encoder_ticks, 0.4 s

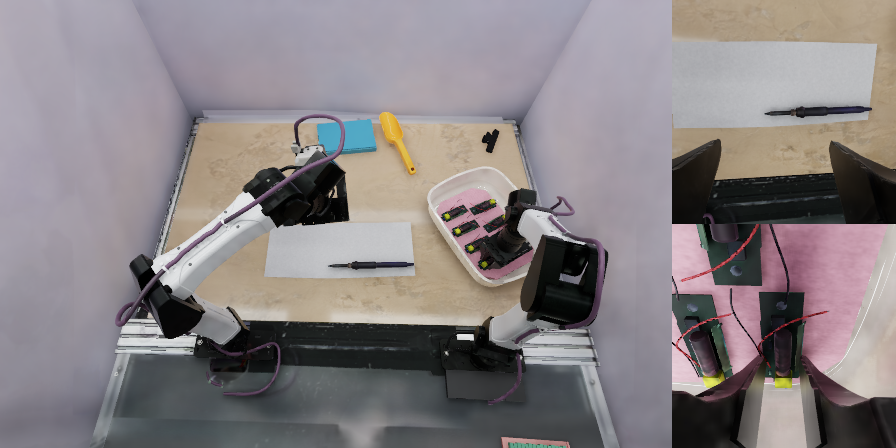R joints -14 91 50 -42 6 44, 249 -358 31, 8 -15 -99, -85 -53 1, 28. L joints -47 83 90 -67 -21 -47, 249 93 257, 57 -10 -82, 5 -99 16, 88. Camera -163 24 977, 47 4 -88, 5 -100 -2
1893,3085,2618,1575,2122,2553,28,1512,2991,3074,1285,1815,1510,88

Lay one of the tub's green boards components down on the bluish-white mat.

1894,3083,2627,1538,2122,2550,9,1624,2900,2902,1544,2038,1439,88
